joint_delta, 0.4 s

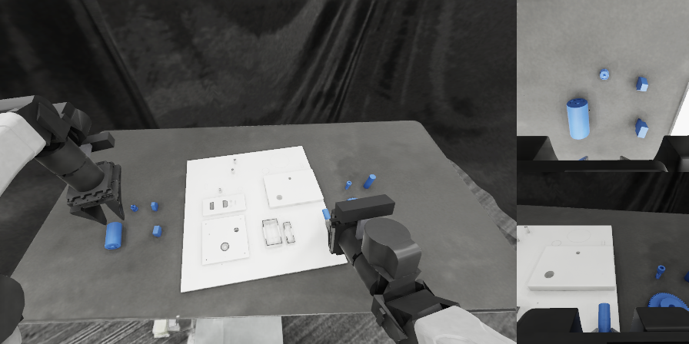R joints 12 83 25 34 5 2, 365 -187 49, 90 10 -42, 11 -99 0, 12. L joints 9 129 123 -84 0 -4, 391 309 102, 1 0 -100, 24 -97 1, 35. Camera 157 -11 544, 61 -2 -79, -6 -100 -2

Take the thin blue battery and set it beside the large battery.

R587429558367570533488 L402408429532487388501
